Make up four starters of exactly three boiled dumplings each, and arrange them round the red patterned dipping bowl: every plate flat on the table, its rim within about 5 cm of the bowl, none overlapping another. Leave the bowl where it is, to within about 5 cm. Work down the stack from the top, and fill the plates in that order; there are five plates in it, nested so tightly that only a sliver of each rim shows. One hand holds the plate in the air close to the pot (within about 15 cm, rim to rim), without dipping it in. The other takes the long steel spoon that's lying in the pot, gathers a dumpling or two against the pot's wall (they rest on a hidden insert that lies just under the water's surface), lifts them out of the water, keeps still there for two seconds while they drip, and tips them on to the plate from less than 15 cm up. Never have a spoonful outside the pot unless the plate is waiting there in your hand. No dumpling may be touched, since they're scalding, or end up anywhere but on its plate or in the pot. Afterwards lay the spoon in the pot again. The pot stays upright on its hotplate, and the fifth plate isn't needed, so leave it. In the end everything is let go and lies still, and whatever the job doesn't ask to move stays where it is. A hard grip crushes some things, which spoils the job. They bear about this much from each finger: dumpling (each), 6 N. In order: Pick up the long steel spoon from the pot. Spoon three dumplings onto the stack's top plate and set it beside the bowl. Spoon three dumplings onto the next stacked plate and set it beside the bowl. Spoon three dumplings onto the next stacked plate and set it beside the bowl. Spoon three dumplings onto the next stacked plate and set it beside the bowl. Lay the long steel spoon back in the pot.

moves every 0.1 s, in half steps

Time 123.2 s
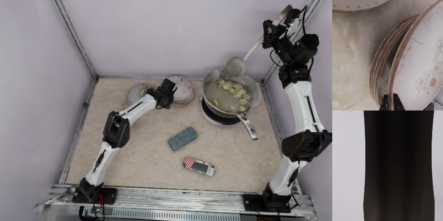C557 R602607423463476590591508540008 L507722416526580554533440573003

L531356525533508476498
L518356505533512476498
L505358486531516479498
L488372464529520481498
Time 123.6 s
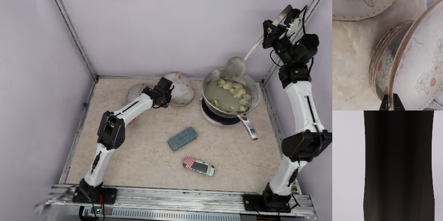C557 R602607423463476590591508540008 L502717412526579555533439572003

L486374459529524479498
L498378464533526476498
L506388464531528477498
L512402461531530479498
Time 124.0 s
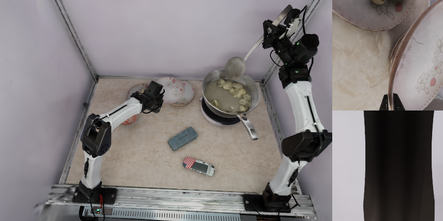C557 R602607423463476590591508540008 L492712401527580554536439571003

L510412455527532479498
L506418454527532481498
L502418454525532481498
L504418458527532481498
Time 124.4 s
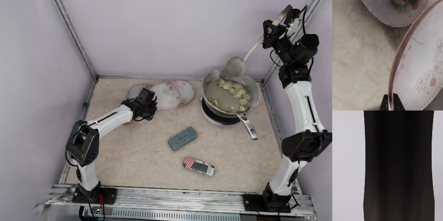C557 R602607423463476590591508540008 L484712389530581551542441569003

L504420456525532479498
L506424454525534481498
L506430454525534481498
L504434454523534481498
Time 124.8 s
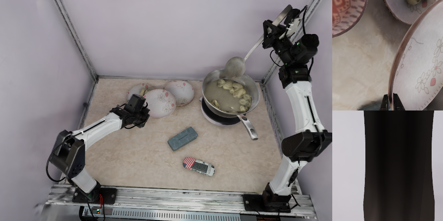C557 R602607423463476590591508540008 L476711378533581549547441566003

L504440452521534483498
L504442454521534483498
L502446450519534483498
L499452442517536485498
